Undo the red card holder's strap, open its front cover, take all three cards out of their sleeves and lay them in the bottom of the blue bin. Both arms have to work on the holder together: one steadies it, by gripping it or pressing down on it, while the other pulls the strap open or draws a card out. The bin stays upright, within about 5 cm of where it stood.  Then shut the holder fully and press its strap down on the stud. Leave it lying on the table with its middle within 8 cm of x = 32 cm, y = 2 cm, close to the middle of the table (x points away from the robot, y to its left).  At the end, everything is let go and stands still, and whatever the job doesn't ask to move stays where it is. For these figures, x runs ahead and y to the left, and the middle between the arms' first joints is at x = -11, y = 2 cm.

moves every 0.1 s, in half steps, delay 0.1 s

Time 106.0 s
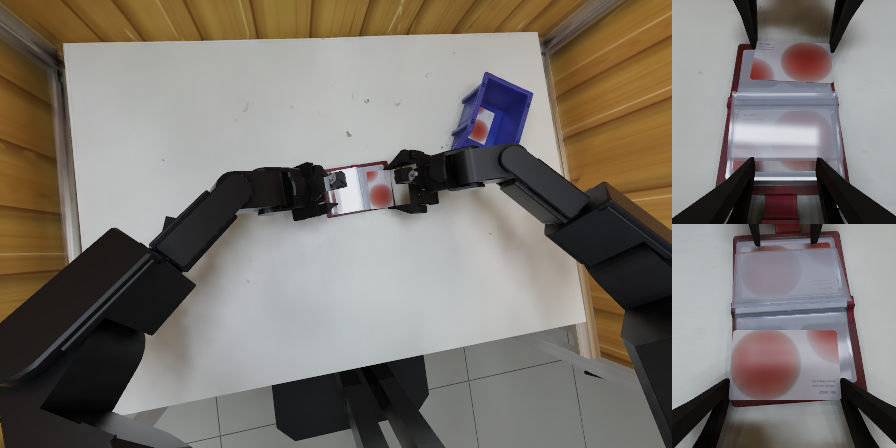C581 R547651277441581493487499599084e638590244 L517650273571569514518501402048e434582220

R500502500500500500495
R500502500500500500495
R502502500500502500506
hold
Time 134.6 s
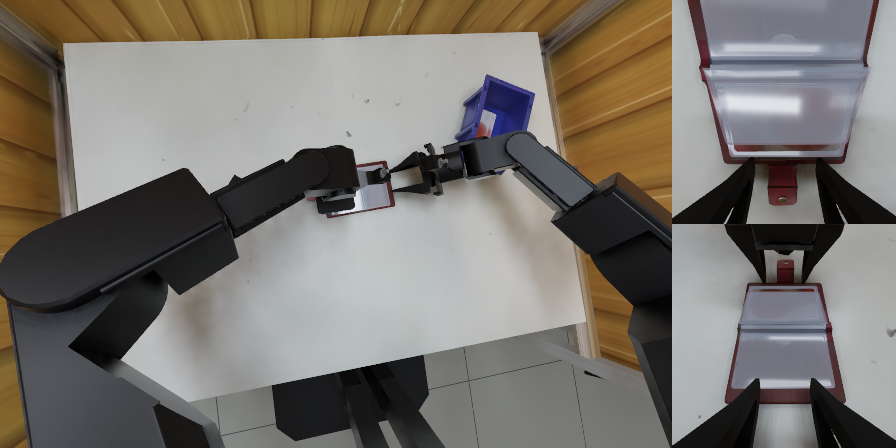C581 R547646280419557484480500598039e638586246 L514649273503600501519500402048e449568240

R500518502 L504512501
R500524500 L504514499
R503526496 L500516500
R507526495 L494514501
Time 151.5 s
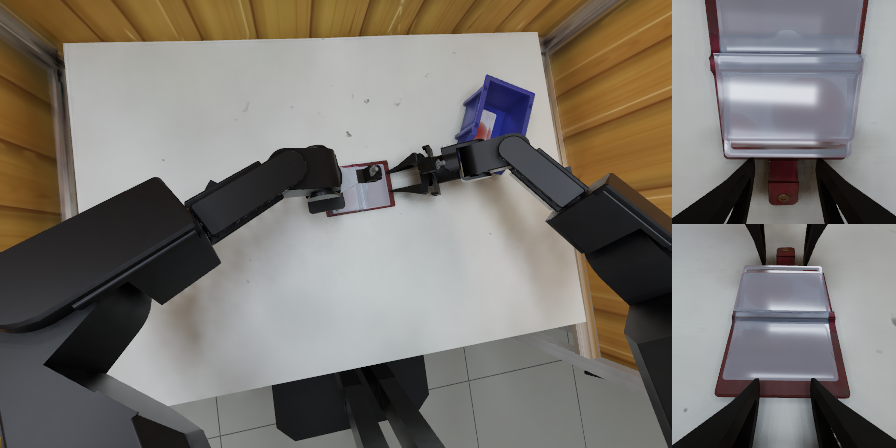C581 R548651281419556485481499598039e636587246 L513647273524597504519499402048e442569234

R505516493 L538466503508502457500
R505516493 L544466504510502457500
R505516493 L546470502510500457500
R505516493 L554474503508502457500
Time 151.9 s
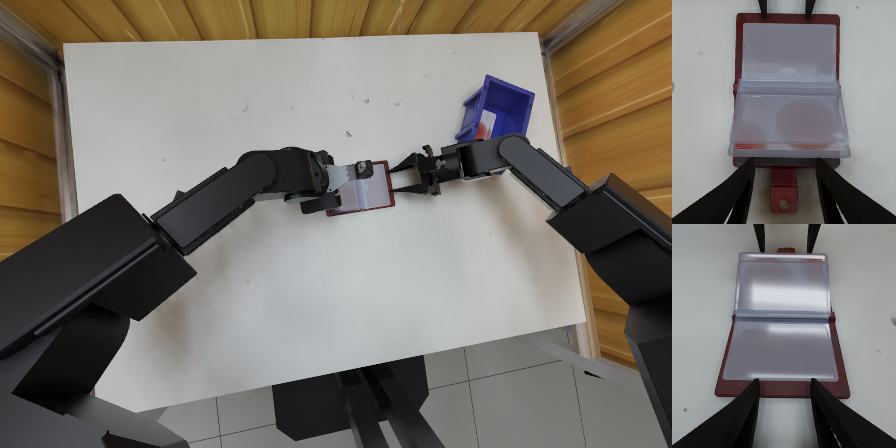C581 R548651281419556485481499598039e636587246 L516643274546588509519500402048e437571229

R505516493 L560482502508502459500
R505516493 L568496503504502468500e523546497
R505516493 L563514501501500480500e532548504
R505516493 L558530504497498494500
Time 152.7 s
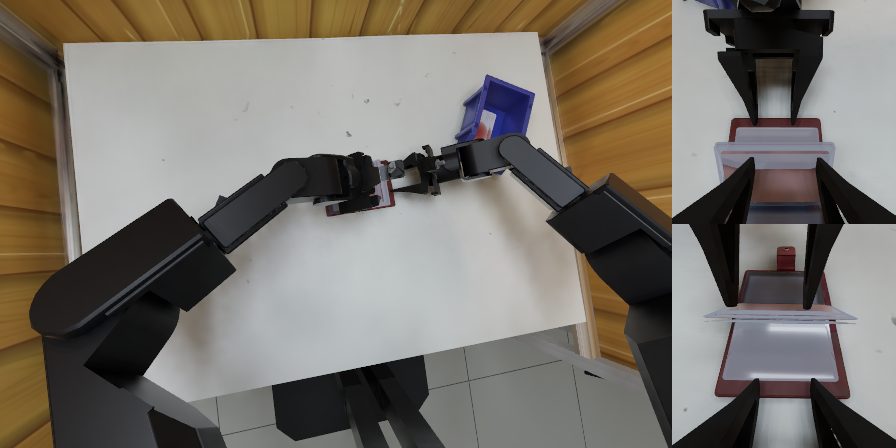C581 R548651280419557485481499598039e637587246 L539641275569571511517499401048e445581231

R510438499 L480526513501496506500
R504448503 L484520512
R487460506505502505500 L489510507
R481470507503502505500 L489510505
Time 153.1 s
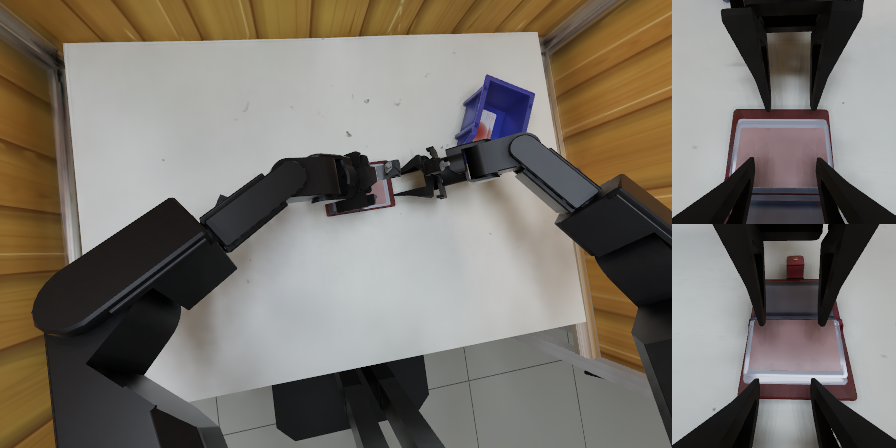C581 R548646278421559483480502598039e639586246 L537644277567573512518500402048e445581231

R478476501 L490510503
R480480501 L492510503
R482480501 L490510503
R484484500 L492510503
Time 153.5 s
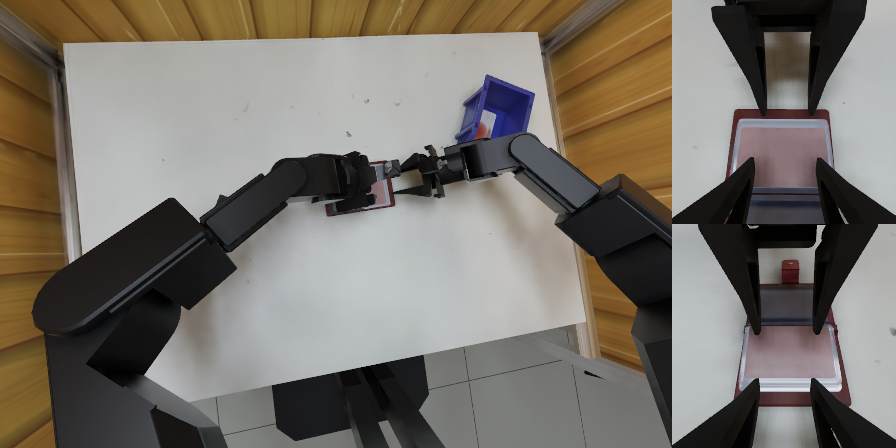C581 R547645278421559485482501598039e639586246 L537644277567573512518500402048e445581231

R488492500 L492506503
R492500503 L494504503
R494504503 L496502501
R497506506
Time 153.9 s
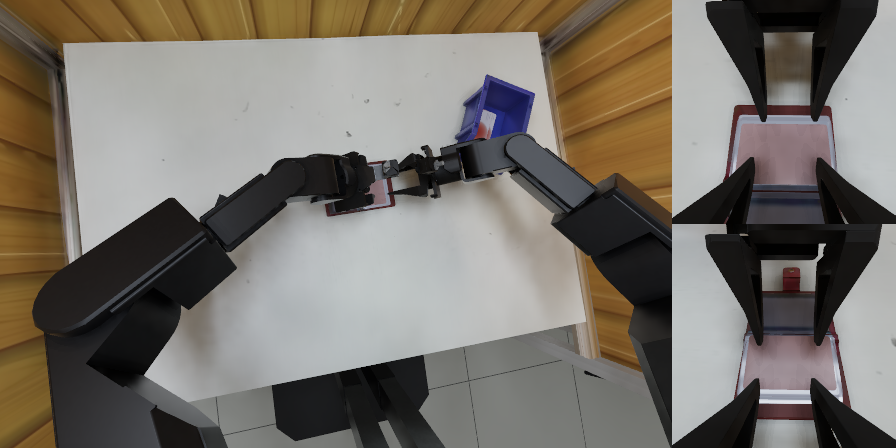C581 R545645278420558484481500598039e638586246 L536645277566574512518500402048e445581231

R499502504
hold
R498496500
R498496500
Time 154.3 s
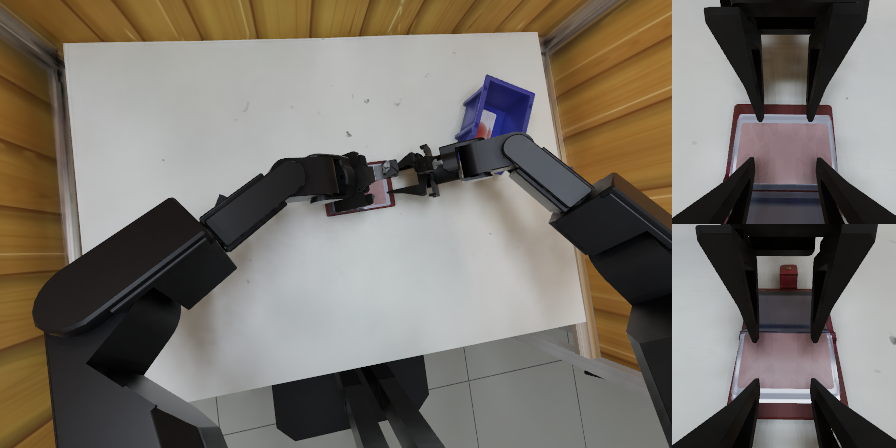C581 R545646279420558485481500598039e637586246 L536645277566574512518500402048e445581231

R498496500
R498496500
R498496500
R498496500
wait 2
R498508500 L500500500500500500465
R498516500500502500500 L500498500500500500465
R498524498 L500508500500502500478
R503530496 L498516502
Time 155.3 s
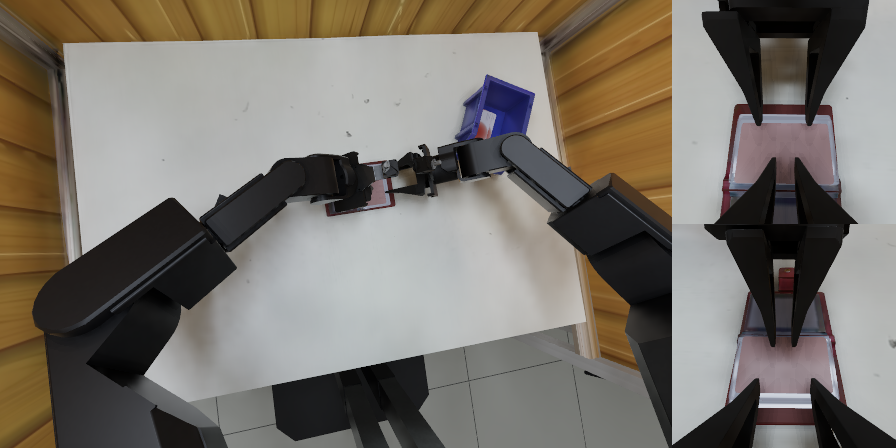C581 R544647279419557485481499598039e636587246 L536645277566574513518501402010e445581231

R504528499 L494522501
R505526497 L500522498
R505522497 L505522493
R507522495 L507522493
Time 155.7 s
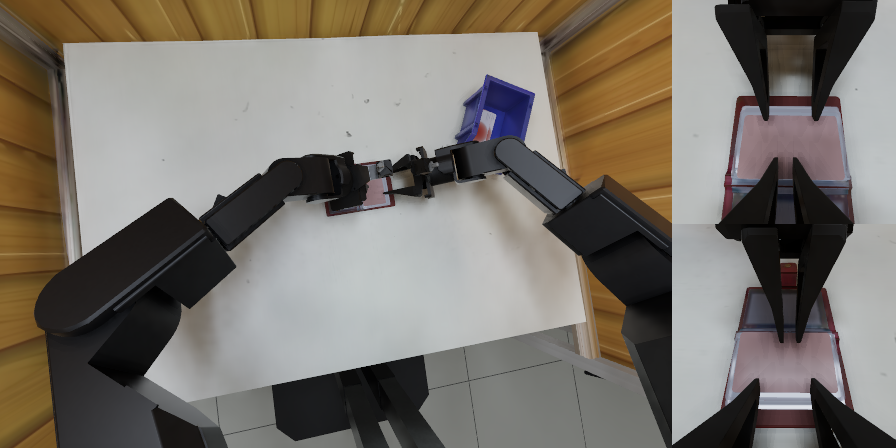C581 R543648279418555485481499598039e636588246 L534647278566574513518501402011e445582231

R505522495 L502522488
R505522495 L494522487
R505520495 L494520487
R505522495 L488520486
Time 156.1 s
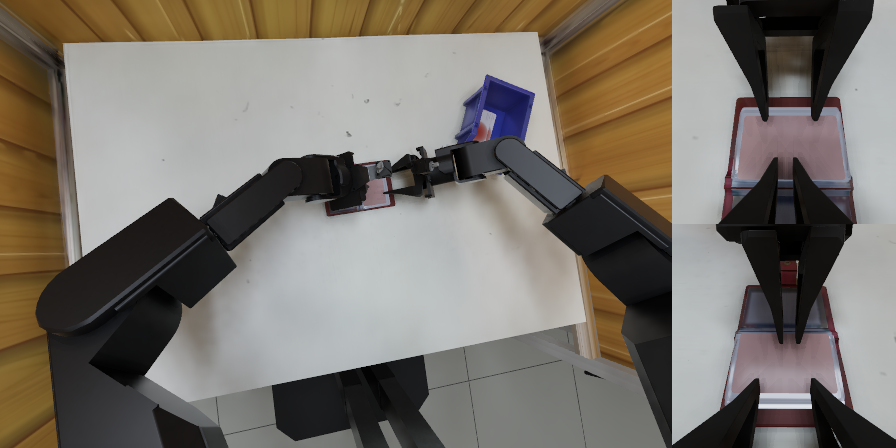C581 R544648279418555485482499598039e636588246 L535648278567573513518502402011e445582231

R505522495 L484520486
R505520495 L484520486
R505520495 L478520485495500503500
R505522495 L472520482495500503500
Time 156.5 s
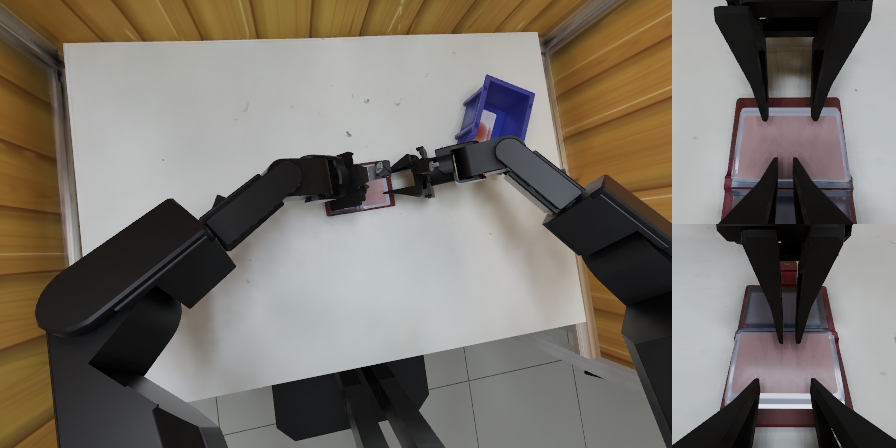C581 R544648279418555485482499598039e636588246 L534648278568572513518502402011e445582230

R505520495 L472520484495500505500
R505520495 L483514490
R507522495 L493508495
R507522495 L493508495
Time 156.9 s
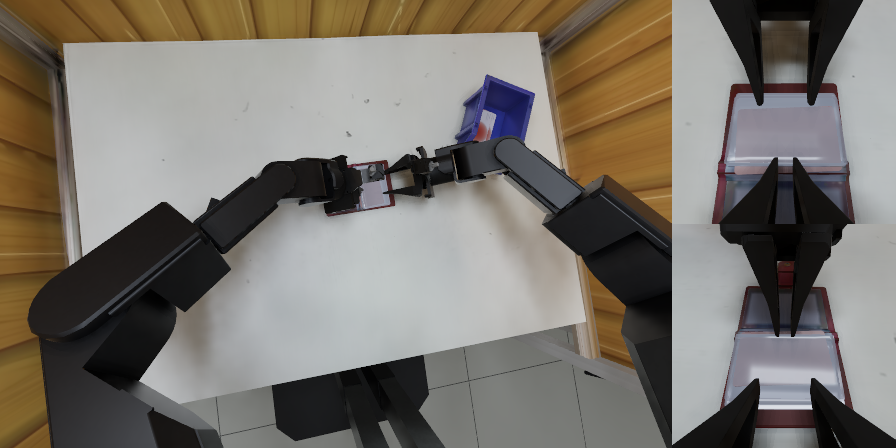C581 R543648279418555485482499598039e636588246 L532649277567573512518501402011e444582229

R507522495 L493508495
R507522495 L493508495
R507522495 L493506495
R507522495 L495506495
R507522495 L495506495
R507522495 L491506495
R507522495 L487506494
R507522495 L485506494
R507522495 L481506493
R507522495 L482506496
R507522495 L486506496
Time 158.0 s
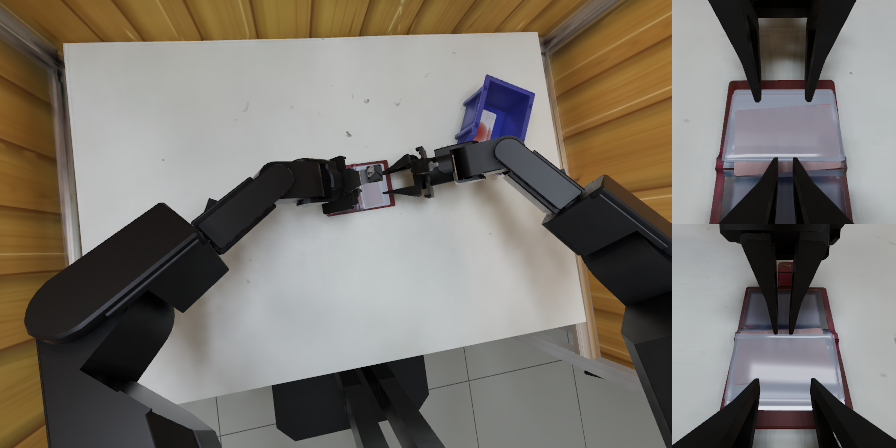C581 R543648279418555485482499598039e636588246 L530649276567573512517500401011e443582229

R507522495 L490506497
R507522495 L490504497
R507522495 L490506497
R507522495 L490504497
R507522495 L492504497
R507522495 L494504497
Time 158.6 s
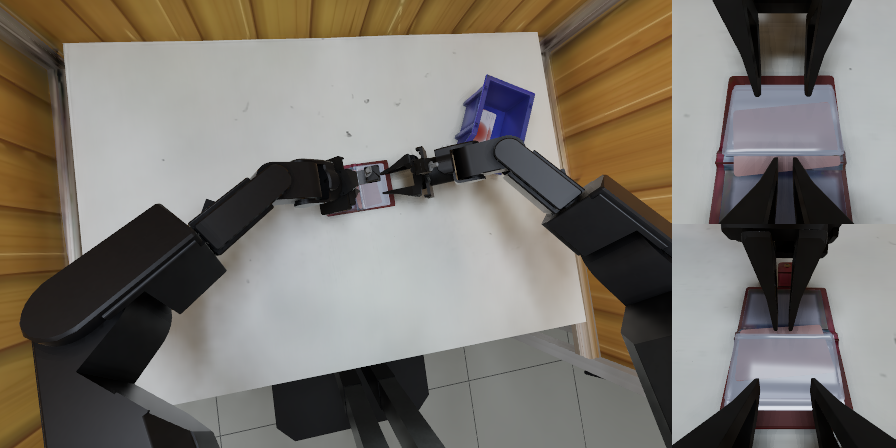C581 R543648279418555485482499598039e636588246 L529650276566574512517500401011e442581229

R507522495 L498504498
R507522495
R509522495
R507522495 L498488498
R507522495 L498470498
R507522495 L512474489
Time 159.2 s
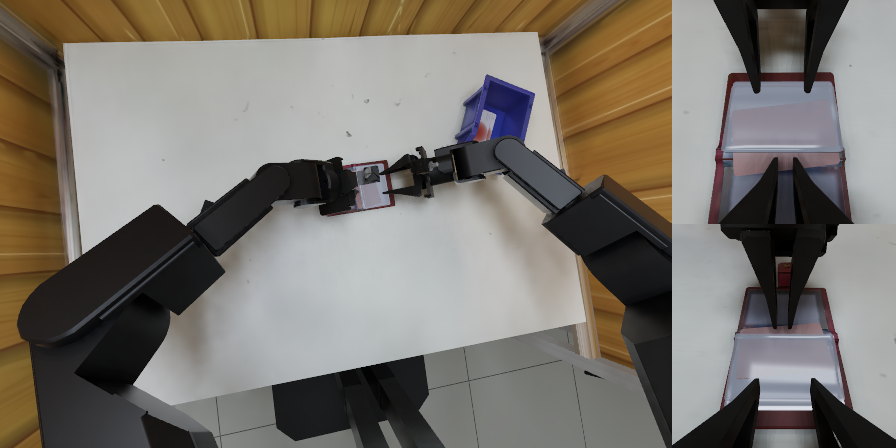C581 R543648279418555485482499598039e636588246 L528650275565575511518500402011e442581228

R507522495 L534474489503500494500
R507522495 L546474488503504490500
R507522495 L540486489501506490500
R509522495 L530496500501504492500
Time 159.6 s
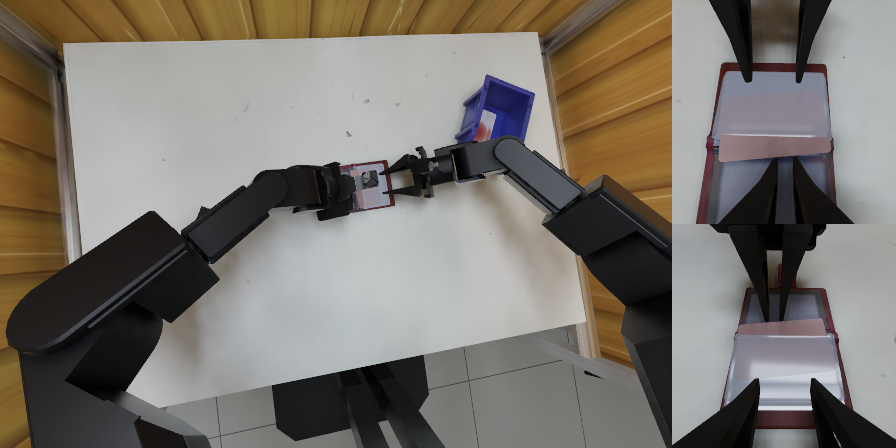C581 R543648279418555485482499598039e636588246 L528650272564576512519499402011e440581227

R507522495 L528500504503502494500
R509522495 L526504504
R509522495 L518500501
R507522495 L512498500
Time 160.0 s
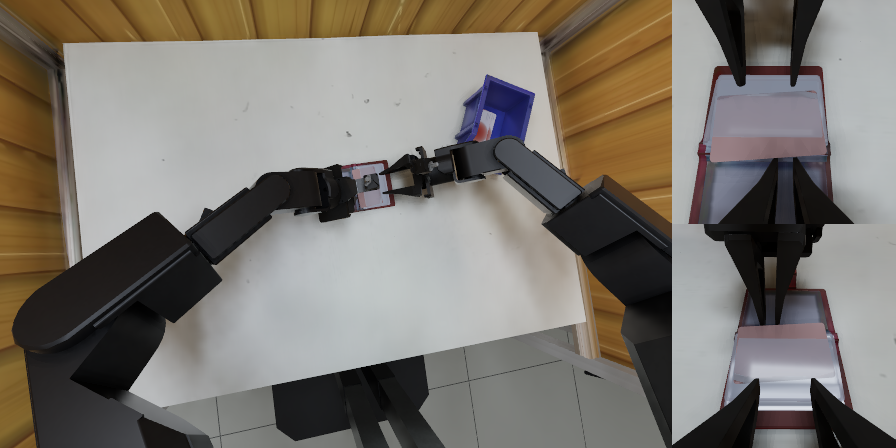C581 R543648279418555485482499598039e636588246 L529651272564576512518500402011e441582227

R509522495 L506500497
R507522495 L502498498
R509522495 L500498498
R507522495 L494498497
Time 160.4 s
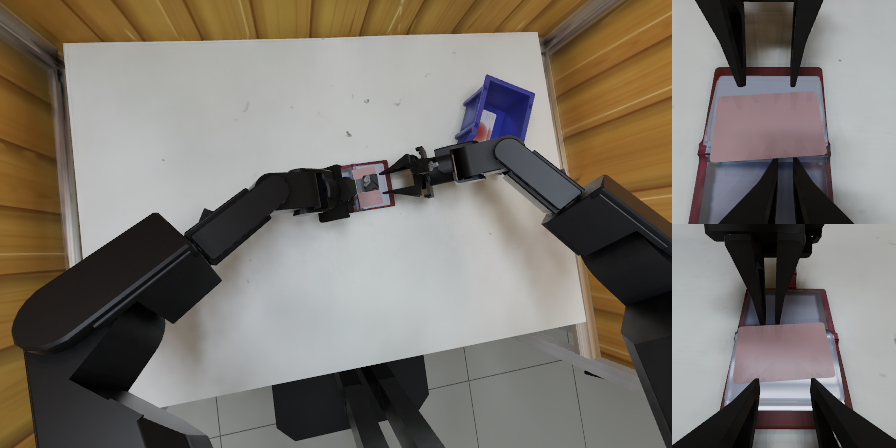C581 R543648279418555485482499598039e635588246 L529651272565575512518500402011e440582227

R509522495 L496498497
R509522495
R507522495
R509522495
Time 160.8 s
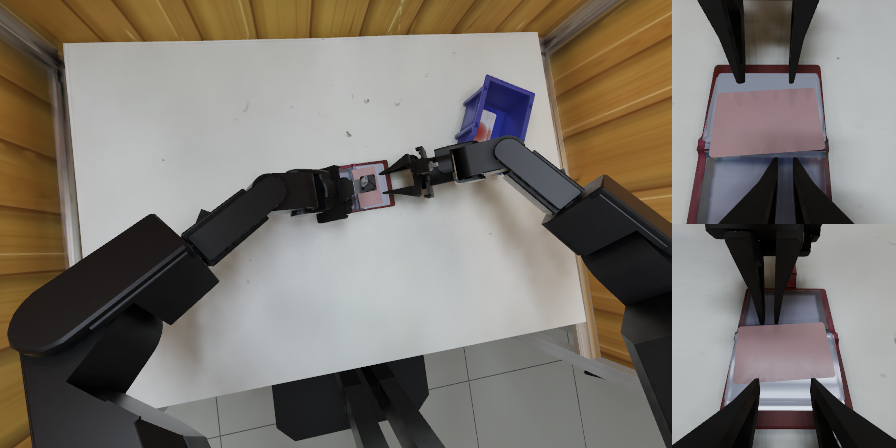C581 R543648279418555485482499598039e635588246 L528651272566574512518500402011e440582226

R507520495
R509520495
R507520495
R507520495
R507520495 L500486500
R507520495 L498472502
R507520495 L495460505
R509520495 L501448510
R509520495 L512454514505502495500
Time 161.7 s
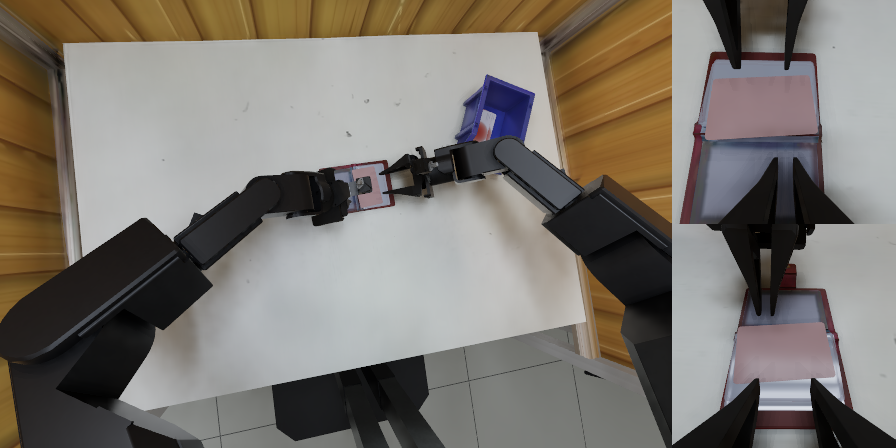C581 R543648279418555485482499598039e635588246 L525650269564577510518497402011e438581225

R509520495 L516458518507502495500
R507520495 L528462528507502495500
R509520495 L538462532507502495500
R509520495 L544464534507500495500
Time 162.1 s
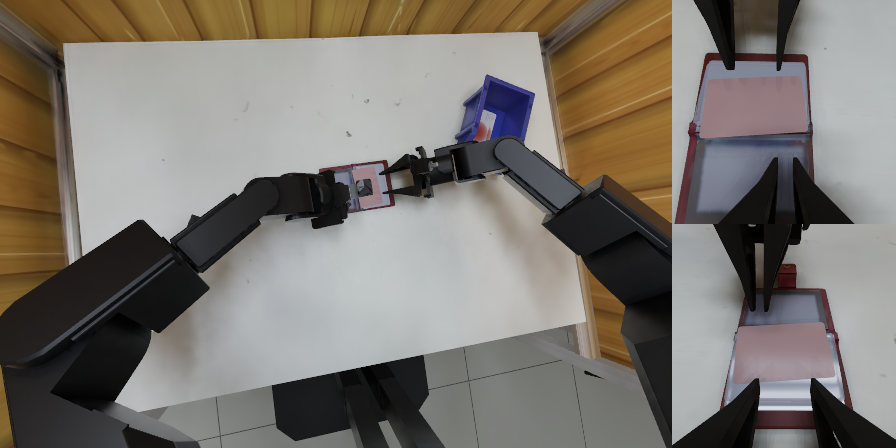C581 R543648279418555485482499598039e635588246 L526649268564577509517497402011e438581225

R507520495 L548464531505502493500
R507520495 L536466531505500495500
R507520495 L526474534506498497500
R509520495 L526476532507500495500
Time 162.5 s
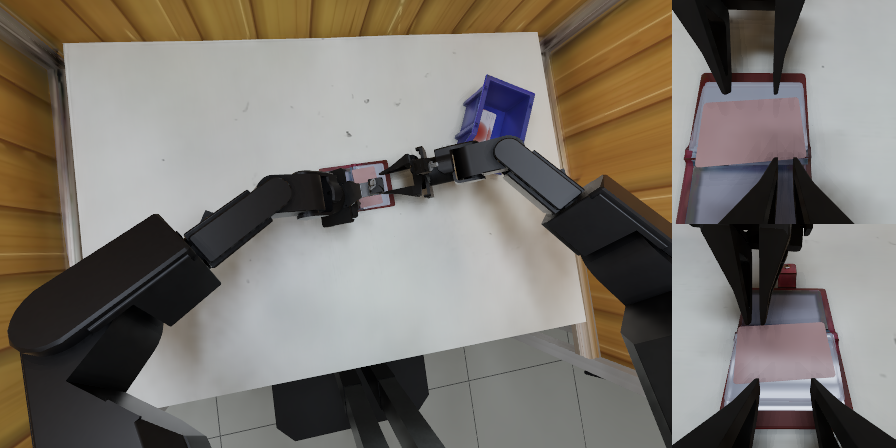C581 R543648279418555485482499598039e635588246 L530649269564576509517497401011e440582227

R507520495 L526480530505500495500
R507520495 L528484528505500497500
R509520495 L523482525506500497500
R507520495 L519480521506502497500
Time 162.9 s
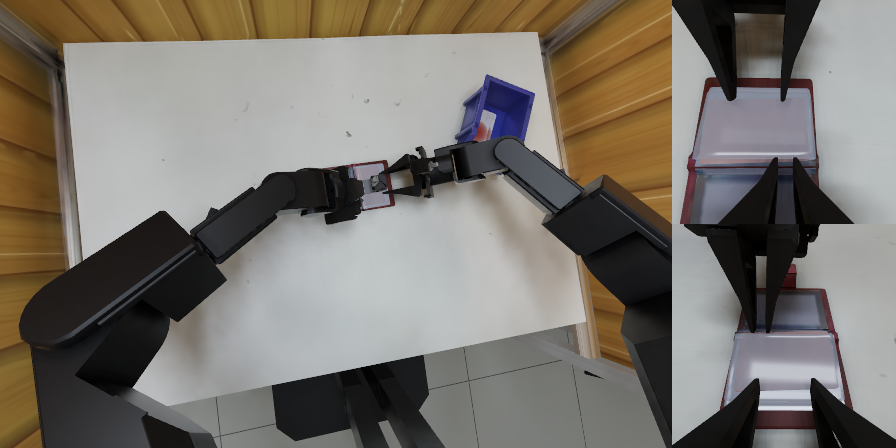C581 R543648279418555485482499598039e635588246 L532649271565576509517497402011e442582228

R509520495 L518478519
R509520495 L517478521
R509520495 L515478520
R509520495 L517478521
R509520495 L516478518
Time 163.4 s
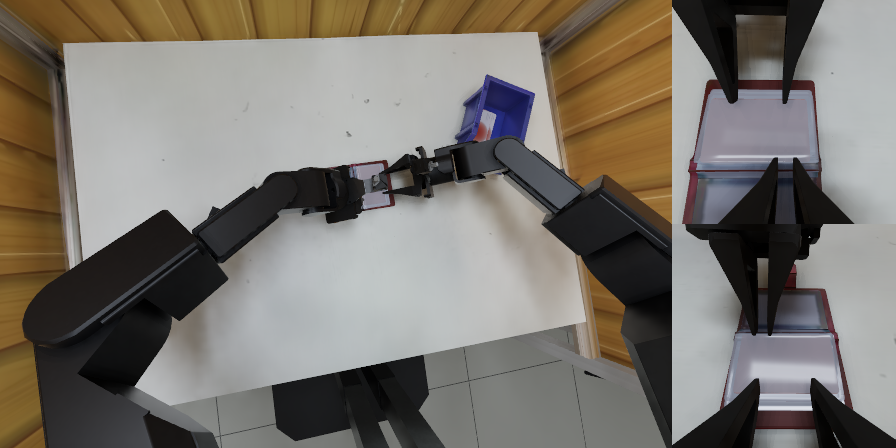C581 R543648279418555485482499598039e635588246 L533649272565575510517498401011e443582228

R509520495 L510484514
R507520495 L503492508
R509520495 L497498506
R509520495 L497498504
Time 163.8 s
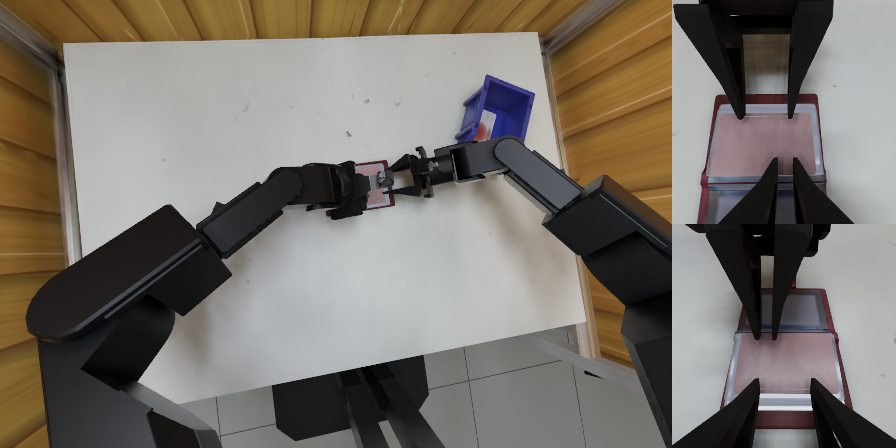C581 R543648279418555485482499598039e635588246 L534647273566575511516500401011e444582229

R509520495
R509520495
R509520495
R509520495 L499508506
R509520495 L501518510500498500500
R507520495 L501524506
R509520495 L505526495
